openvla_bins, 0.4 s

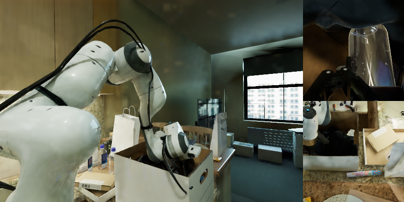R 226 428 731, 38 92 4, -15 2 99, 64. Camera 514, -1 -100 0

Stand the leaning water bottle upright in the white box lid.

121 83 126 124 157 99 69
